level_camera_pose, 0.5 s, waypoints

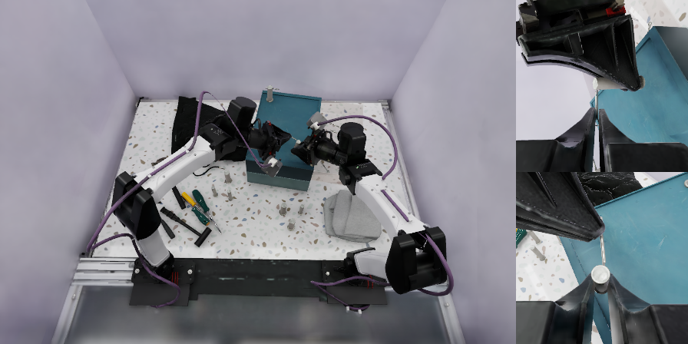R 106 744 517, -79 25 56, 58 3 81, 13. L 78 696 520, 91 42 8, -38 88 -29, 2. Camera 979, -1 87 50, 100 1 0
R527686379421525556558503581013 L520674380591542508462588471002

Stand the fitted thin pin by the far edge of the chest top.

R527686379421525556558503581000 L518674380591542506462588471000
